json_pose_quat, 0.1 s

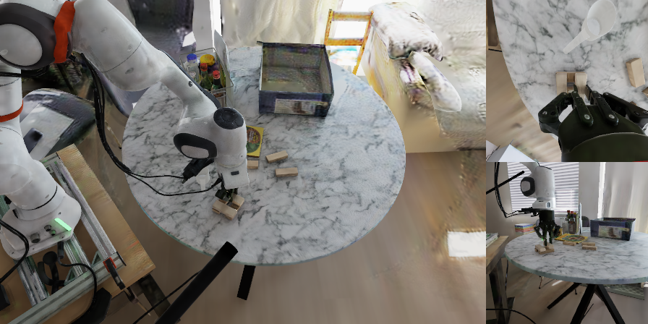R 447 -282 41, -1 1 -100, 94 33 0, 24. Camera 131 -729 942, 38 47 -80, 78 -63 0
{"arm": {"position": [0.447, -0.282, 0.041], "rotation": [0.005, -0.577, -0.817, -0.001], "gripper": 0.024}}

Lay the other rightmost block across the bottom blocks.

{"arm": {"position": [0.447, -0.282, 0.040], "rotation": [0.002, -0.574, -0.819, 0.000], "gripper": 0.012}}
